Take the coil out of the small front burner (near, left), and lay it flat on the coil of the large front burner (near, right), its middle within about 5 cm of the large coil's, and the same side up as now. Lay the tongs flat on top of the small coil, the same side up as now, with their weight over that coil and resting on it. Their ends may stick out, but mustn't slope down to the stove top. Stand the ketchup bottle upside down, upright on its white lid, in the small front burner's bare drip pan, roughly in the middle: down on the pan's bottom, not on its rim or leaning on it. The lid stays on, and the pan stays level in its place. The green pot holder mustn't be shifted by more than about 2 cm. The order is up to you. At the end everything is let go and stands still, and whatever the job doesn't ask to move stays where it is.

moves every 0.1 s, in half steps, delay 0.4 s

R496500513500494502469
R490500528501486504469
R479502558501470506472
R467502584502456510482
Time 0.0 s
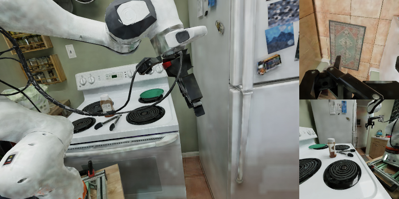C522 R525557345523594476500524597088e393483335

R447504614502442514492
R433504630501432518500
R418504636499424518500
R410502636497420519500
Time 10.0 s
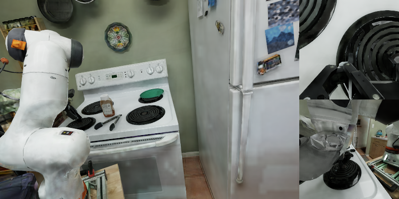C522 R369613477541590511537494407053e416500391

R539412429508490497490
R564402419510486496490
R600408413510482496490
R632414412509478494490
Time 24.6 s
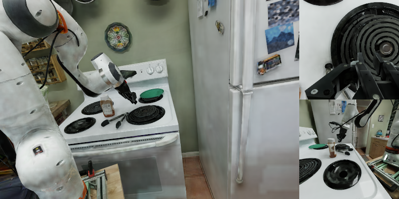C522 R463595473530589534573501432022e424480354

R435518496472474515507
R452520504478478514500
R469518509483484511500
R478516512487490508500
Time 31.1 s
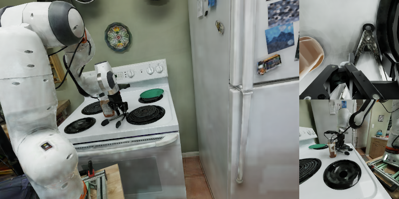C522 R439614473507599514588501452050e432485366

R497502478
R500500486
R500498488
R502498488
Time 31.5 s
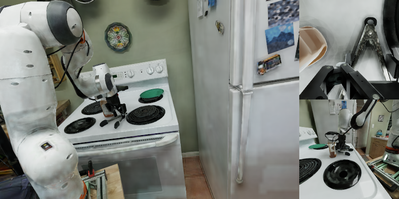C522 R435616471506599513588501453060e431485366

R502496488
R502496488
R502494488499498496460
R502490488499498496460
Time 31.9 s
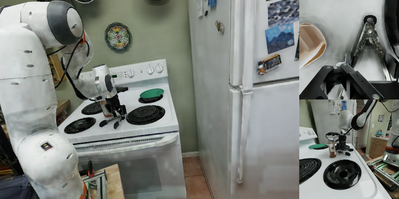C522 R435617470506599513588502452060e431485366

R502490488499498496460
R502490488
R502490488
R502490488
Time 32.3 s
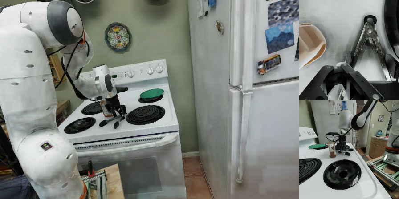C522 R435617470506599514588502452059e431485366

R502490489
R503490491
R504490497
R502492502
R502496502
hold
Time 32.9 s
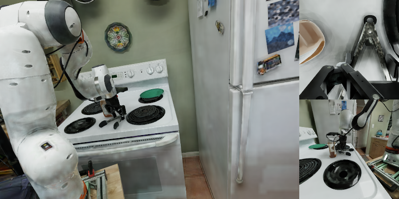C522 R435617468506599513588501452059e431484365

hold
hold
hold
hold
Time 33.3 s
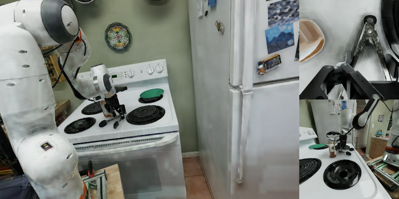C522 R435616468507599514588500452059e430484364

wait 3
R500494502
R500486502
R511466502500504500490
R521448505500508500490
R548428509500516500490
R569416511502524500490
R600420517502534500490
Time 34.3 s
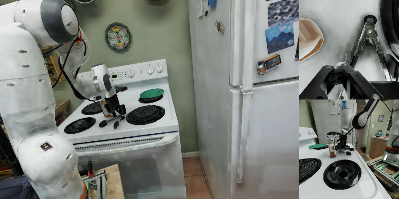C522 R436616468507599513588500453059e429484363

R622428519502540500490
R639448523500546500490
R648464525500552502490
R642486528500554502490
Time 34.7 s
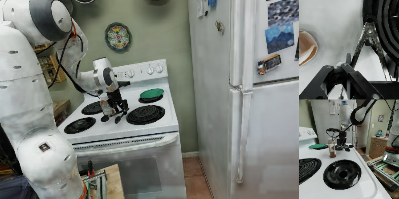C522 R443607469509599512584500446059e427482360

R639506533500556502490
R614526533500550502490
R594538530500546502490
R563540527500534502490
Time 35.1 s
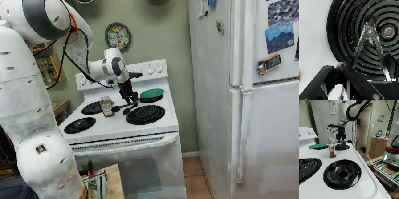C522 R463598470512599511571499429059e430482359

R540538522500524500490
R521530519500514498490
R513520516500510498490
R511512517500506498490
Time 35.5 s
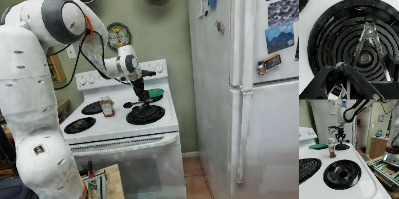C522 R479599471513599508554500416059e437485363

R508508515502506498490
R508506515501506496490
R508506513501506496490
R508506513
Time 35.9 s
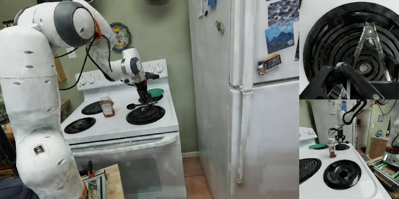C522 R483604472512599506547500412059e441487366

R506506513
R506504509
R505504507
R503502504
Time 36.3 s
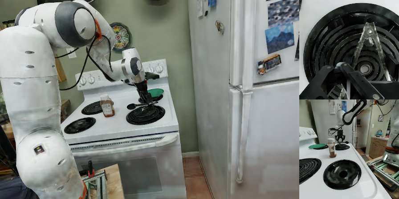C522 R483604472513599506546500411059e442487366

hold
hold
hold
hold
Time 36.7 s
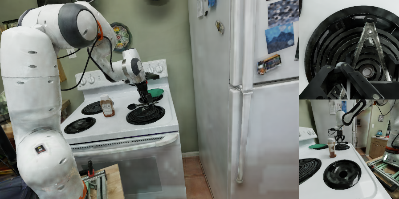C522 R484605474514599506544499410059e442488367

hold
hold
hold
R500502498
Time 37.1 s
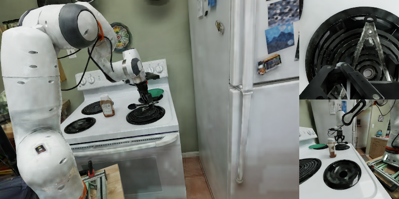C522 R484605474514599507544500410059e443488368

R500506498
R500510498
R500512498
R499516496
R499512496500500500518
R497506496500500500518
R495488497500500500518
R493472497500500500511
R484436499501502496513
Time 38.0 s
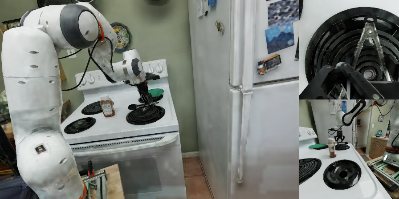C522 R484606474514599507545500411059e443488368

R471404498503504491511
R443372499506510485508
R418352497507514479500
R392348495508516472500
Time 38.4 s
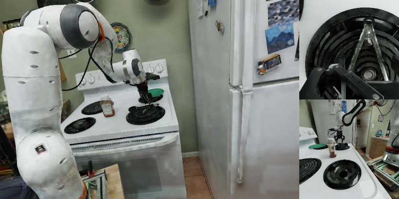C522 R484605475515599508545500411079e442488367

R377354489509518466500
R362376487510522460500
R354398487510524458500
R345426490509524456500
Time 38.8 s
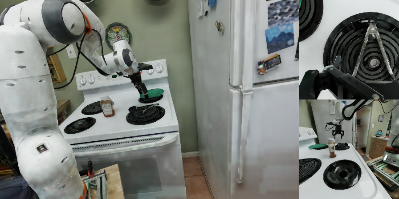C522 R477588479523597512541502409088e434484362

R341444495509524456500
R341470505511526454500
R341490517511526456500
R345528529509528456500
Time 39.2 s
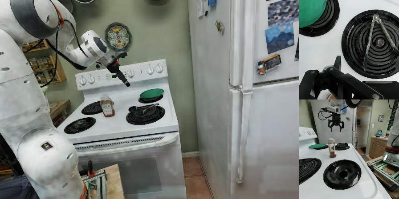C522 R455568481543589516533501406088e421480355

R350560538508528458500
R369598543504528463500
R385626542501528465500
R419634537498526472500
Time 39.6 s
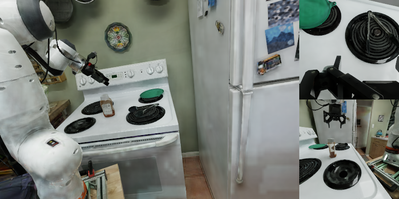C522 R429562480567573515523500403088e417482359

R442628529496524476500
R467598521496520485500
R484566515496516490500
R495532509497512496500
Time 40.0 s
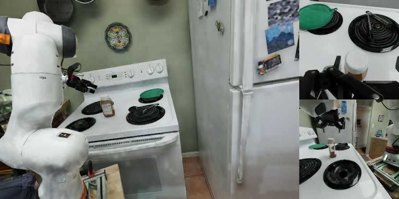C522 R408572483583555512513502401088e417494382

R501508504498510498500
R502496500498508498500
R501492496497506496500
R501494494495504497500
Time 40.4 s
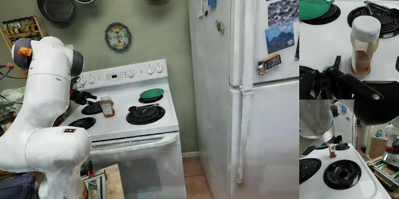C522 R401589486588548507507501400088e411509398

R501496494495504497500
R503498493495504497500
R505498493495504497500
R503498495
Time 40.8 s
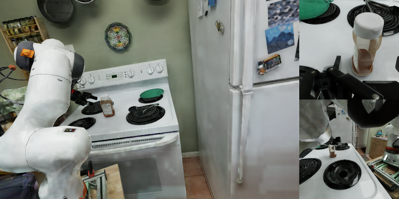C522 R401590487588548505505501400088e410511399

hold
hold
hold
hold
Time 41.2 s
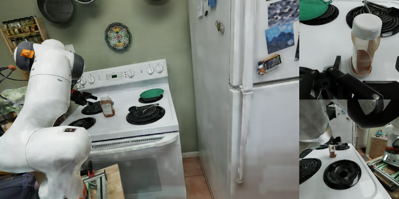C522 R401590487588547504504501400088e409511400

hold
hold
hold
hold
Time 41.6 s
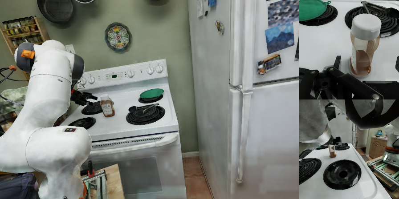C522 R401590486589546503503500400088e409512400

R508508499
R514514498
R530530499
R544544499
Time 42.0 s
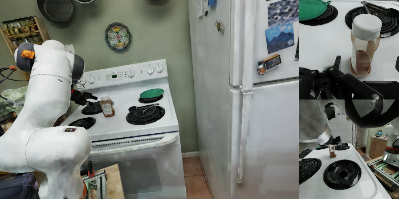C522 R401589487589546503504499400088e409512400

R561558499
R573564499
R571556499505496503500
R563546500507496503500
R542530499507496503500
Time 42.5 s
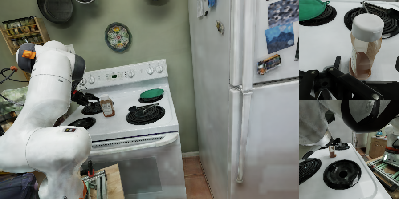C522 R405592487589546501502498400088e410512401

R528518498508496501500
R514508496508494501460
R506504497508494501460
R504502497508494501460
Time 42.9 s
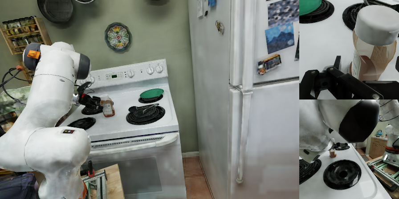C522 R415600487588547499501496400088e415513402

R504500497508496501460
R504500497508496501460
R504500497508496501460
R506500497506496501460
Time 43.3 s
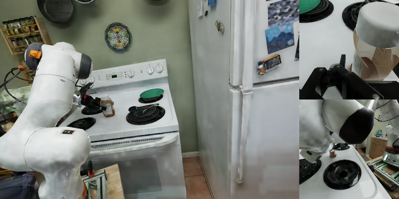C522 R417602487588547499502496400070e416513402

R506500497504496501460
R506500497504498501460
R504500497
hold
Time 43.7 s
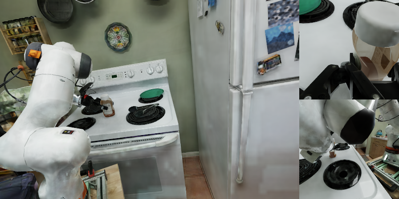C522 R417602487588547501502498400049e416512401

hold
R496500501
R496500501
R496500501
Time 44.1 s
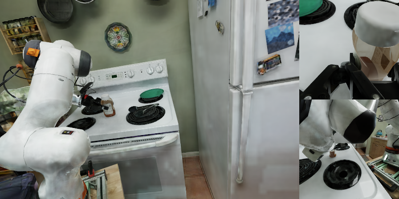C522 R418602487588547503504500400049e417510400

hold
hold
hold
hold
R498494500499502504490
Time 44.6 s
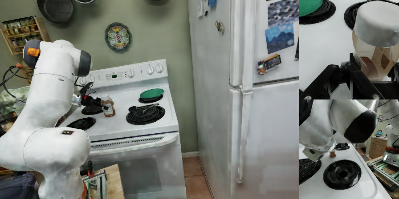C522 R418602487588547504504500400049e418510400

R498486500497502509490
R496474499498502525490
R494464499496502539490
R493454497495500557490
R495448493495498570490
R496454486494498576490
R495462483496496578490
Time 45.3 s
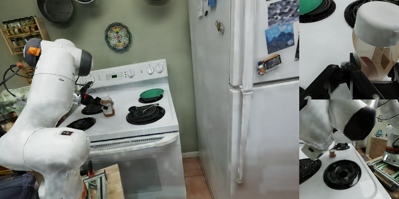C522 R417601487585552503503501400049e420508398

R491478481496496580490
R487488482496496580490
R485500482496496580490
R484506486498496579490
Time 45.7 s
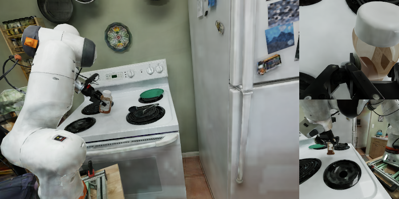C522 R415596488561579501501500400049e429500390

R482514491501496581490
R481518493501498583490
R479530497501498581490
R476542504503498581490
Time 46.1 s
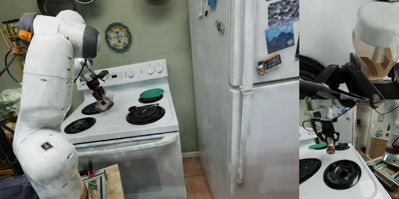C522 R414594486522597499501499400049e438494380

R473552510503498570490
R472556513504498562490
R472548515503498546490
R472538517505498534490
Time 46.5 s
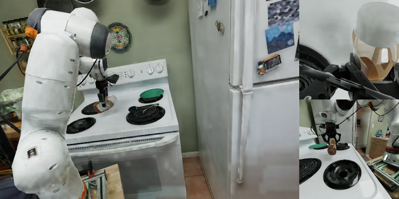C522 R413598484484599497501497400049e449494375

R476520516505498521490
R482506515504498514490
R490498514505498507490
R492494513505498505490
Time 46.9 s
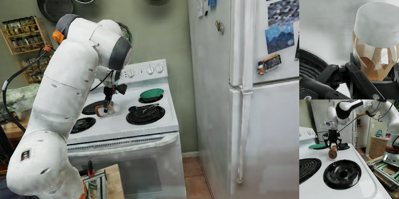C522 R412607483460591497501497400049e462502376

R494494513505498505516
R494494511505498503516
R494494511505498493516
R495496509503498483509
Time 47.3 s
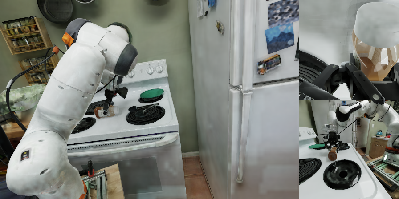C522 R410610484455589497502497400049e465506377

R501498504502498463500
R511502502501500445500
R520502501502502423500
R524498500504502410500
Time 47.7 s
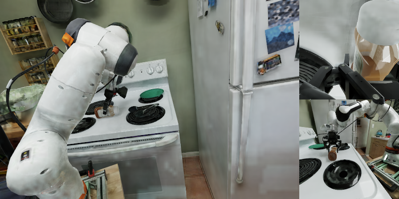C522 R409609484455589498502499400064e464506378

R528492498505502402500
R534486497506504400500
R536480500508506408500
R537480504507506416500
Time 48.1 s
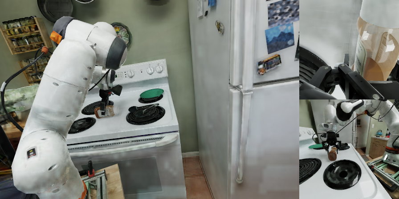C522 R407611485470595497504499400065e457502380

R538482508506506434500
R534488511506506448500
R530492513505506467500
R527496514503506479500
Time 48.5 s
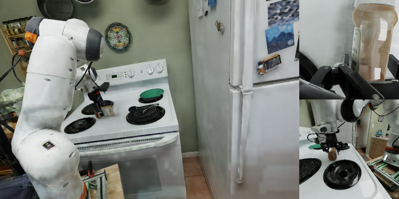C522 R407612483521598499506498400065e437496383

R525498514502506488500
R521500515503506491500
R516502514503506493460
R514504512503504493460
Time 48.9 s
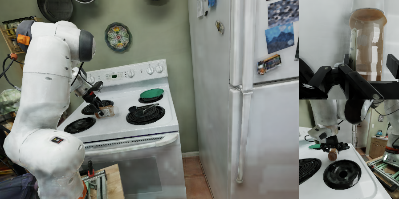C522 R409610482543590501505499400065e430496386

R510506511501504494460
R505506507499502496460
R501504504500502498460
R501504504500502500460
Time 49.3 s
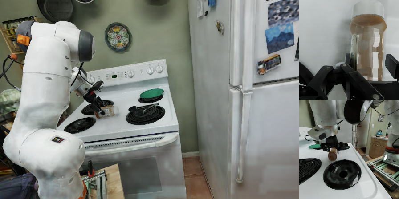C522 R411609483545589501504499400056e429497386

R500504502502500500460
R500504502
hold
hold
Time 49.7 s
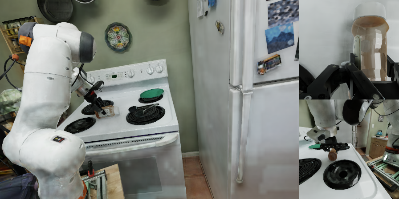C522 R412610484547588501503499400048e429497387

hold
R498488498501500504490
R495474497499502504490
R487448494499500518490
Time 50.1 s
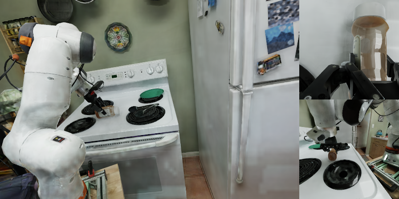C522 R412610484547588501503499400048e429497387

R476424490497500531490
R465400481496498549490
R457384474498494563490
R448390468497492573490
R445404458498492575490
R438426451498492577490
R429442448500492577490
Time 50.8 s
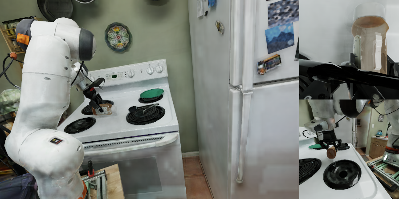C522 R408605484536593499501498400048e431496385

R425458449500492577490
R423468451500492577490
R424478455500492577490
R425486459500494579490
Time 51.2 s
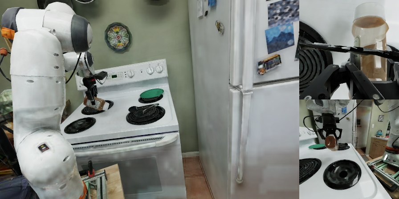C522 R398589481490599496503496400048e434488373

R425494463500494579490
R426500467498496579490
R429512475499496573490
R432520480501498569490
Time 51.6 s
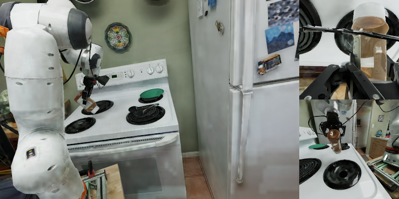C522 R387584474452587492507495400048e438487368

R439530485503498556490
R448536490503500544490
R463536496505500530490
R472534500507500519490
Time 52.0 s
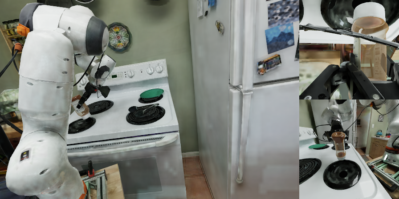C522 R378587469426566488510494401048e449492370

R480520503508500511490
R486510504507500507490
R492498503507500503490
R494492503508500501490
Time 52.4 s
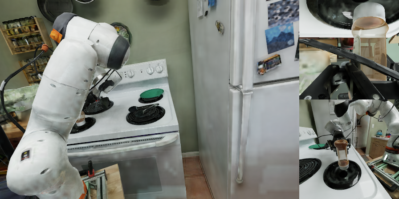C522 R372595466414550487512494401048e460501376

R496490503508500501490
R498488502508500501490
R498488502508500501490
R498488502508500501490
